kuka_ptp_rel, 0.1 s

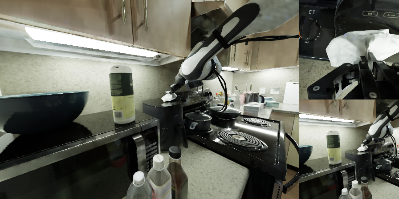R joints -5 6 -4 -120 4 174 -13, 720 -118 359, 72 -12 -68, 3 99 -14, 10. Camera 258 408 420, 81 -57 -15, -58 -81 -5

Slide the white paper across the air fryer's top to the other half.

PTP_REL {A1 -0.38, A2 -2.43, A3 0.37, A4 -2.10, A5 -1.13, A6 -1.26, A7 1.00}
GRIP(0.0)
